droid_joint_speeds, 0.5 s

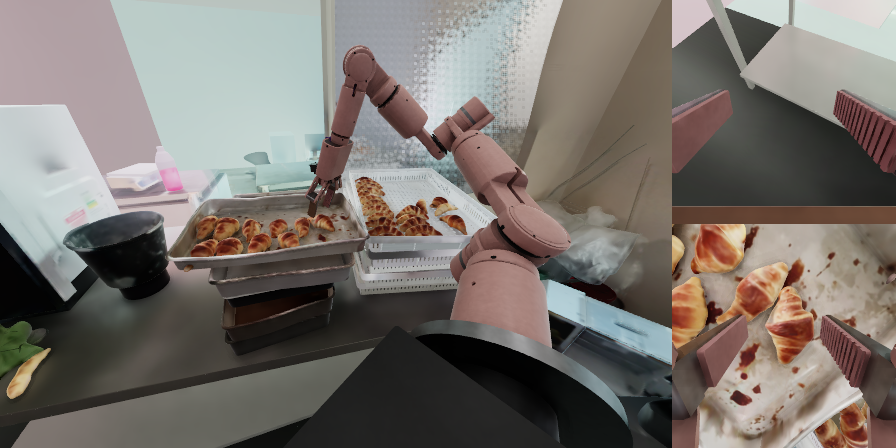R joints 22 32 28 -85 96 115 32, 469 -391 304, 31 8 -95, 25 -97 0, 62. L joints -80 -97 93 -99 19 43 -26, 570 467 -173, 73 4 -68, 3 -100 -2, 81. Torso joints 81. Base. Head -44 29. Camera 37 -34 567, 63 -61 -49, -70 -72 0

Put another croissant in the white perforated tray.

[-0.11, -0.10, -0.03, -0.12, 0.00, -0.14, -0.01, 0.22, 0.00, 0.00, 0.00, 0.00, 0.00, 0.00, 0.00, 0.00, 0.000, 0.000, 0.000, 0.000, 0.00, 0.00]
